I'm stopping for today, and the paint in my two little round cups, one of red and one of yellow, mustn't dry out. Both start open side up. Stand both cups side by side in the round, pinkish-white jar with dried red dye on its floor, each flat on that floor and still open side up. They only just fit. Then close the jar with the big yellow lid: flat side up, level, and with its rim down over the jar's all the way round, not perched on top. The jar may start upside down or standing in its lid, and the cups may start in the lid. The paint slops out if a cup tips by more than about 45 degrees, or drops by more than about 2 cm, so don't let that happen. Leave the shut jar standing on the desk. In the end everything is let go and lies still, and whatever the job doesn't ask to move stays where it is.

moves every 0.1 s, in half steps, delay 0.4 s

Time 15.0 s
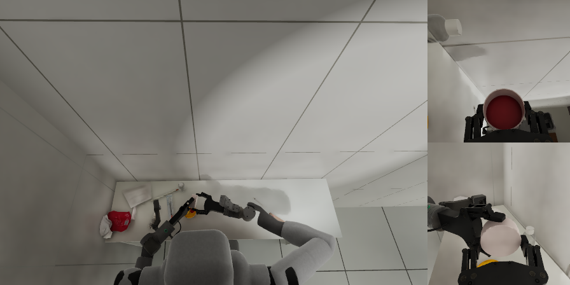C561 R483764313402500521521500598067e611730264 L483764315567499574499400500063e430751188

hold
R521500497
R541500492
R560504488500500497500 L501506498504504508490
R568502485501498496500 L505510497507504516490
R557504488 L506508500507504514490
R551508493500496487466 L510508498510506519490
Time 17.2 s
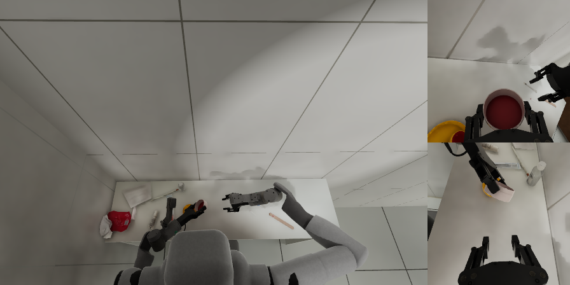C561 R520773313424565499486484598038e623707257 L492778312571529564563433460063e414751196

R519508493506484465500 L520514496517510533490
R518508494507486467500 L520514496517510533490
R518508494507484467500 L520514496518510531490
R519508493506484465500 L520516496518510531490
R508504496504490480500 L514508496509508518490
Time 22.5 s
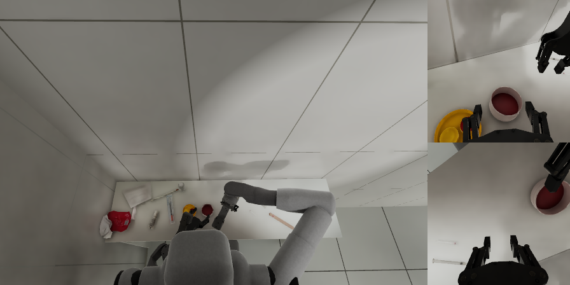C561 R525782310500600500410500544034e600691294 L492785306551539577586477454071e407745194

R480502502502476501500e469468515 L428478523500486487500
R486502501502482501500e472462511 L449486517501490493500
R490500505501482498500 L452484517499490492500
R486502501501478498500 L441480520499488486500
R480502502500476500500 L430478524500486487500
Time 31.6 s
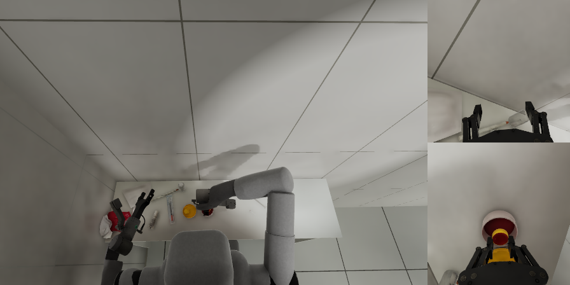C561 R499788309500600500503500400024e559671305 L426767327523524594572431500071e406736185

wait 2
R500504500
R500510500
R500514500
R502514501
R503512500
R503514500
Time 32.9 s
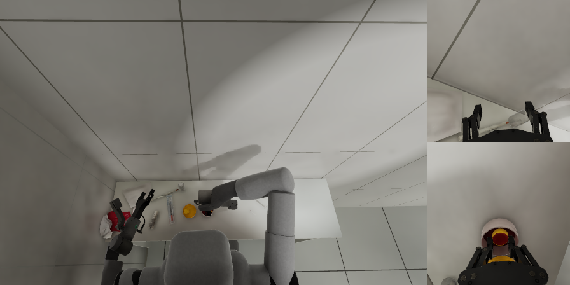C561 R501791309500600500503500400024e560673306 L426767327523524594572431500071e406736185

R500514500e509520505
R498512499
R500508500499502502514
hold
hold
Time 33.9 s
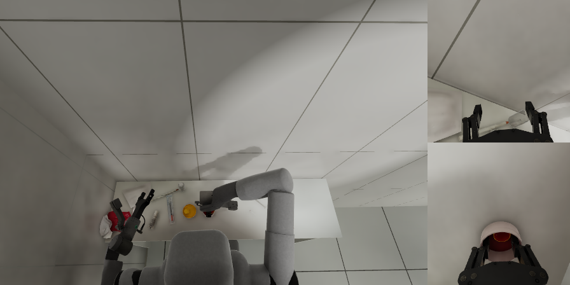C561 R501796309500600500503500400036e561677307 L426767327523524594572431500071e406736185

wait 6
R500486500
R500472500
R494458500
R490452502
R463462500
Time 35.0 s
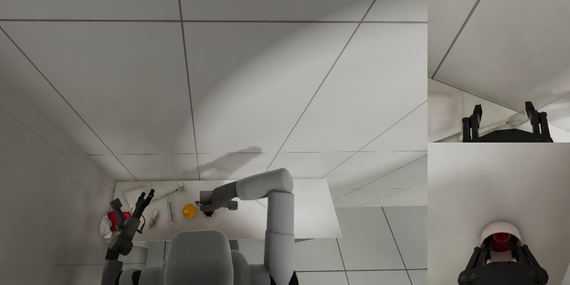C561 R501795309500600500503500400029e561677307 L426767327523524594572431500071e406736185

R439476498503498500500
R450490500
R452502498500496500506
R444508497500498500506e445508500
R440508494e443510499
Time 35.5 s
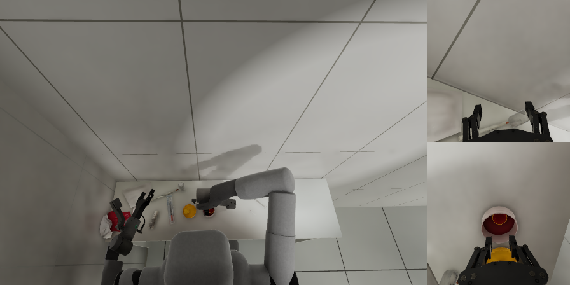C561 R496787309500600500503500400029e559672306 L426767327523524594572431500071e406736185

R453506500500498500500
R464508499
R472512499
R479512497
R483510499
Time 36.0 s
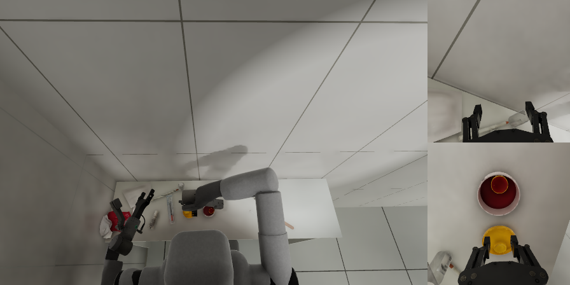C561 R483787308500600501505501400034e547674306 L426767327523524594572431500071e406736185

R486508498
R488508498
R490506497
R490506497
R490506499e497518503
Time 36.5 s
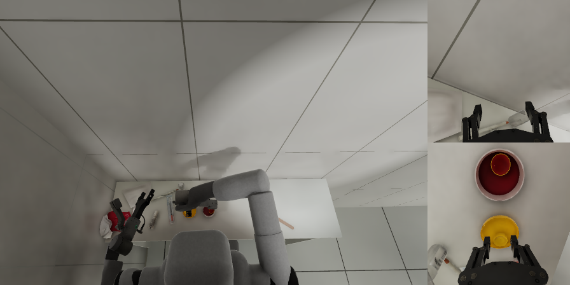C561 R477790308500600501506501400034e541677306 L426767327523524594572431500071e406736185

R493506499500498500500e502518504
R497504497
hold
hold
hold
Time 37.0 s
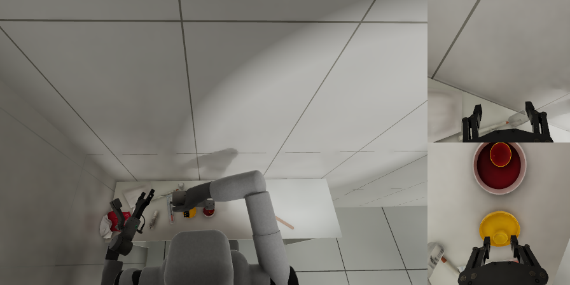C561 R474791308500600501506501400034e538680306 L426767327523524594572431500071e406736185

hold
R503502500
R507504501
R507508501
R507512501
R506510500
R503510500
R500512500
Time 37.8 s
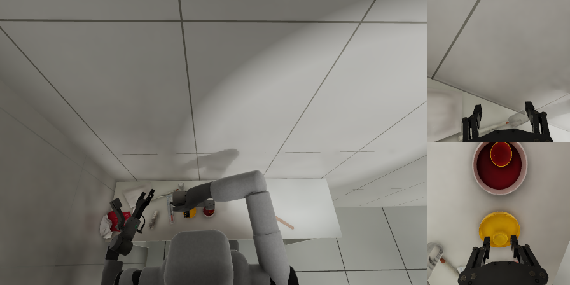C561 R474792308500600501506501400034e539681306 L426767327523524594572431500071e406736185

R499510502
R496508502
R493506502
R492506501
R492504501e499514502
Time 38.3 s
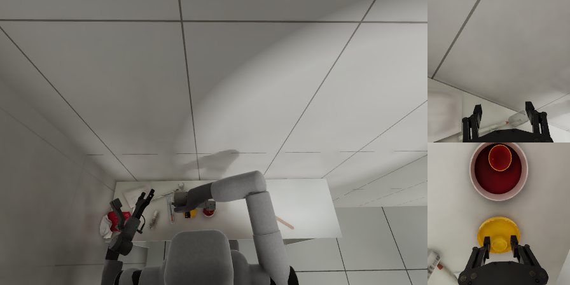C561 R475794307500600500506500400034e539682306 L426767327523524594572431500071e406736185

R496502502500500500483e503512503
R497500500500500500483
R499500502500502500489
R499500502500500500494
R499500502500500500494
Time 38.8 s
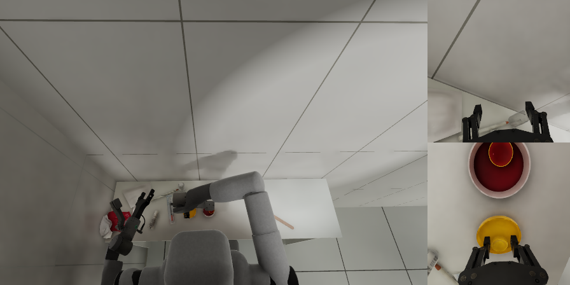C561 R474796307500600500507500400032e538684306 L426767327523524594572431500071e406736185

R500500503500500500494
R500500503500500500504
hold
hold
hold
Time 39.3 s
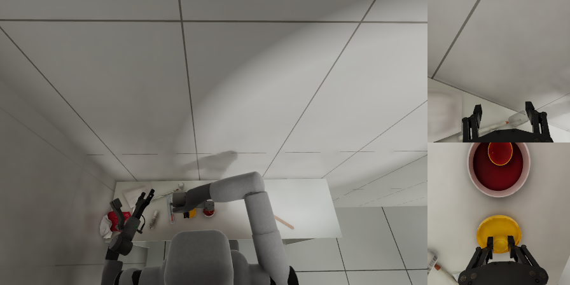C561 R474796307500600500507500400024e538685307 L426767327523524594572431500071e406736185

hold
R500486500
R500474500
R503460500
R506454500
R528464501500502500500
R550476500
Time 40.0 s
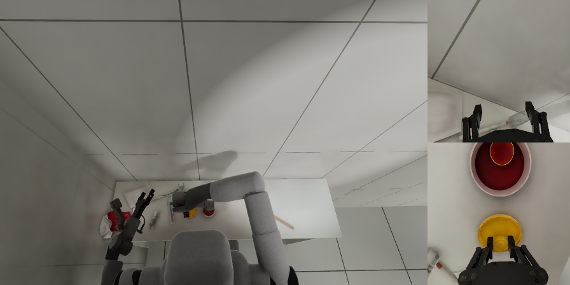C561 R474794308500600500507500400024e539684307 L426767327523524594572431500071e406736185

R567490502500504500500
R567500502
R562504501e542472497
R543502499e524472494
R537502503
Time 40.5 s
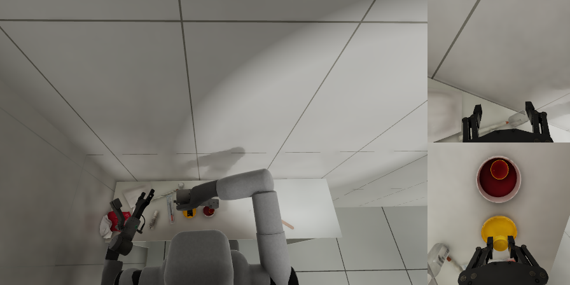C561 R480786308500600500505500400024e546677307 L426767327523524594572431500071e406736185

R533504499500502500500
R530504499
R525502498
R521502500e507484495
R517502499e502484494
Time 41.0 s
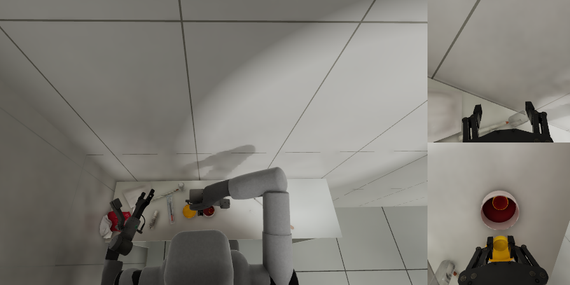C561 R492787309500600501504501400024e555673306 L426767327523524594572431500071e406736185

R516500500
R513502498
R514502499
R513502498
R507500498
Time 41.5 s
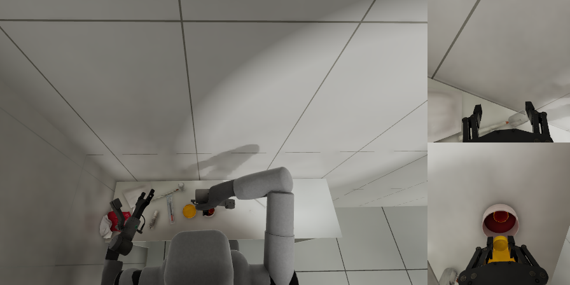C561 R497787309500600501504501400024e558671305 L426767327523524594572431500071e406736185

hold
hold
hold
R501504498
R501508498
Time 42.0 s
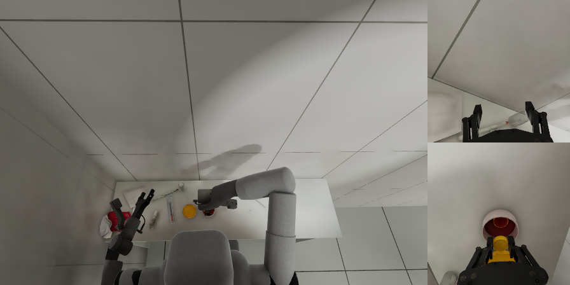C561 R500788309500600501504501400024e560671305 L426767327523524594572431500071e406736185

R501514498
R501516498
R500512500
R497510500
R497512500
R496514499
R496514499
R498510499
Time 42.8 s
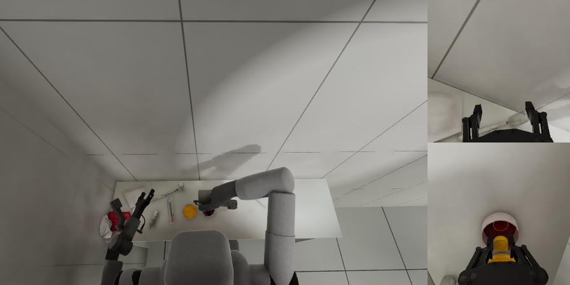C561 R500790309500600501504501400024e560672306 L426767327523524594572431500071e406736185

R500510500500502500508
R500512500
R500514497e505520504
R500512497e506522505
R498512499
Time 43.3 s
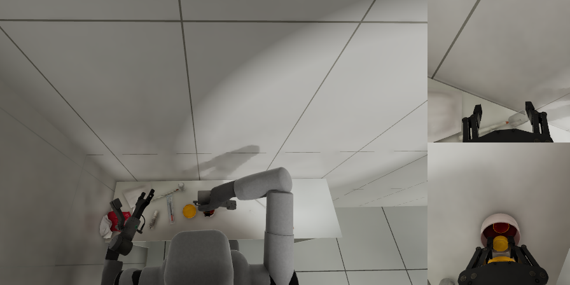C561 R499793309500600501504501400024e558674306 L426767327523524594572431500071e406736185

R498508499500500500514
hold
hold
R500502500498500499492
R500502500498500499492
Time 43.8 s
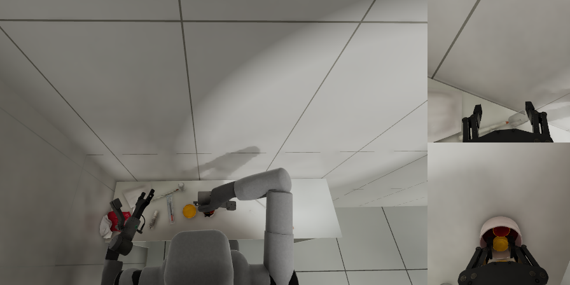C561 R499795309500600501503501400026e559677307 L426767327523524594572431500071e406736185

R500502500500500500494
hold
hold
hold
hold
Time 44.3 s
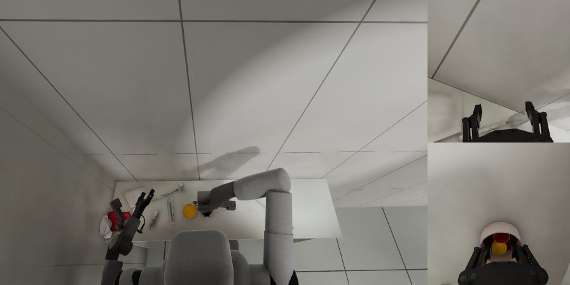C561 R499795309500600501503501400029e559677307 L426767327523524594572431500071e406736185

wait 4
R500486500
R500472500
R499456502500502500500
R499450502
R496460502502512501500
R493470502502520501500
R493484502501528498485e488482495
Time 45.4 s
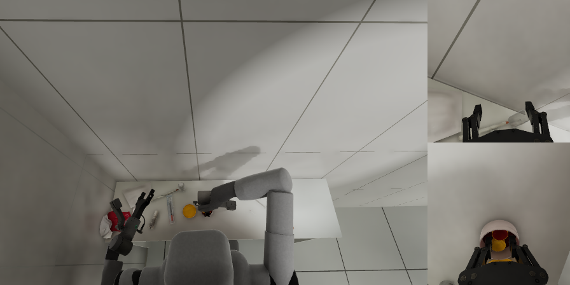C561 R499792309500600500503500400029e560676307 L426767327523524594572431500071e406736185

R492494501501534498485e480482496
R492498506503536500490
R492500504503538500500
R492500504503538500500
R492500504501536498500
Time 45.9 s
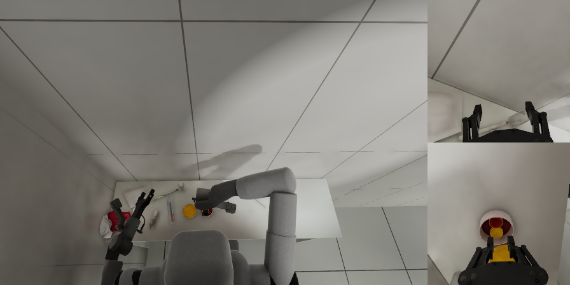C561 R498785308500600499485499401020e561671305 L426767327523524594572431500071e406736185

R492498506501536498500e500512503
R490498505503538500500e505518507
R487502497499538502500
R490502497500536500500
R490502499501538498500
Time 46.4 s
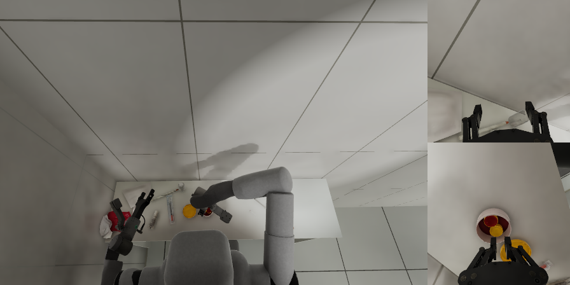C561 R496786308500600500452500412014e557669305 L426767327523524594572431500071e406736185

R492500501501538498500e508524506
R492500504503536500500e516530509
R487502494497538503500
R490500494499538502500
R490500499500538500500
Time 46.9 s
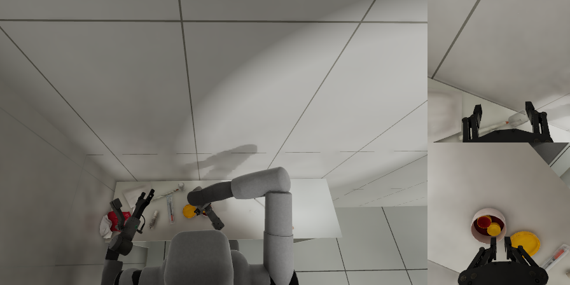C561 R494786307501600500424501435014e556671306 L426767327523524594572431500071e406736185

R490500497500536500500e508528506
R490500497500536500500e508532506
R488502492497538500500
R488502495500538500500
R488502498500538500500
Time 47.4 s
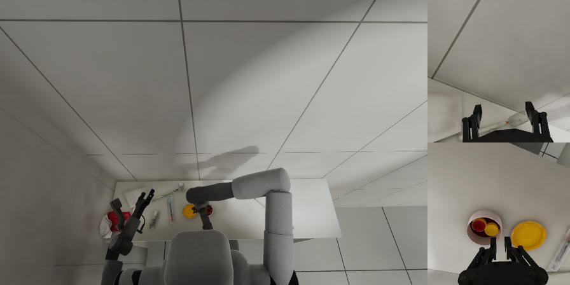C561 R492786307500600501406501465014e558676307 L426767327523524594572431500071e406736185

R491500495499536502500
R490500497500538500500
R491500495500538500500
R487504494500534500500
R487508494497532500500
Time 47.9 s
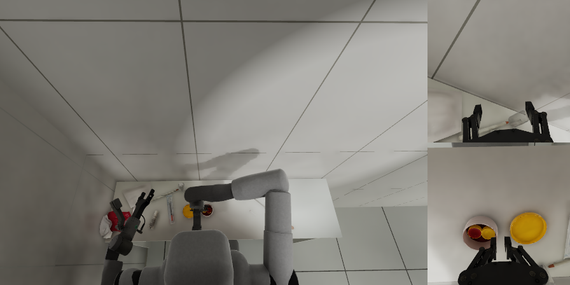C561 R489787307500600500400500499014e559681308 L426767327523524594572431500071e406736185

R485512493497520500500
R487514497500508500500
R488512495
R493512496500502500500
R493512499500504500500
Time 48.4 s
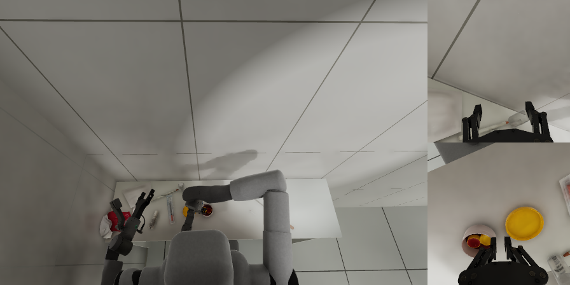C561 R487788306500600500405500530014e558684308 L426767327523524594572431500071e406736185

R493512499
R491510498500502500500
R494506498
R497502497
hold
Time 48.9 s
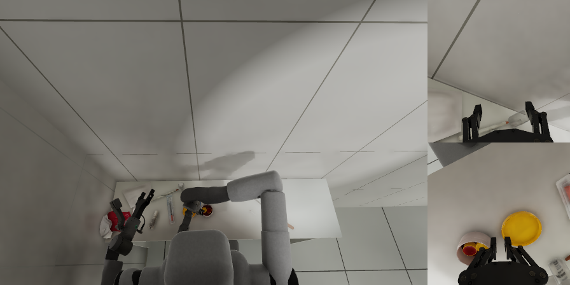C561 R485791305500600500406500534014e555687309 L426767327523524594572431500071e406736185

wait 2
R498506499
R498512499
R498514499
R498514499
R498512499
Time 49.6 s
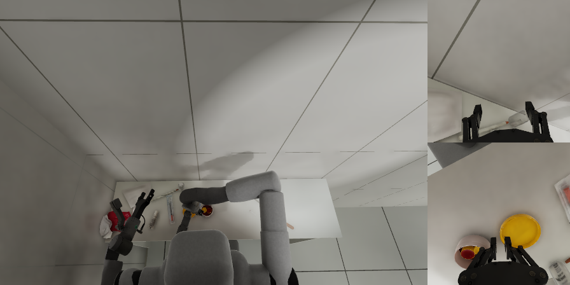C561 R484792305500600500406500534014e554688309 L426767327523524594572431500071e406736185

R500510500
R499510502
R499508502500502500486
R500504500500500500486e504512501
R500500500500500500494
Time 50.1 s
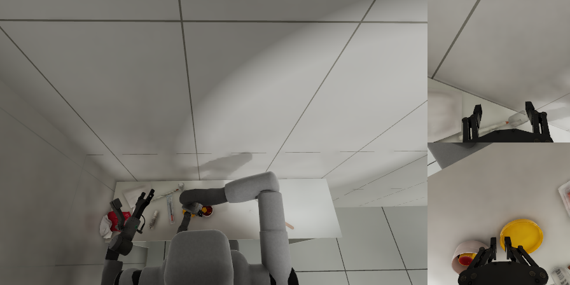C561 R483795305500600500406500534014e553690309 L426767327523524594572431500071e406736185

hold
hold
hold
hold
hold
